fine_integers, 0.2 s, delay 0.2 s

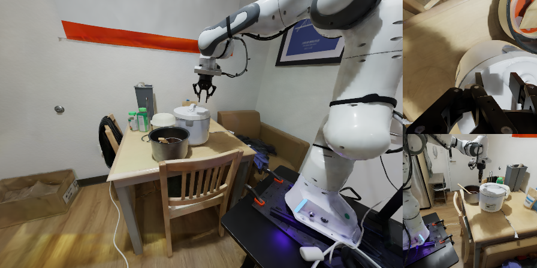R 611 39 335, 4 4 -100, 68 73 6, 38. Camera 16 574 481, 67 -61 -42, -65 -76 5
61126,3935,33458,11379,29023,859,3830

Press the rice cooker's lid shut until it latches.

59783,4243,34741,11461,29211,18,8672
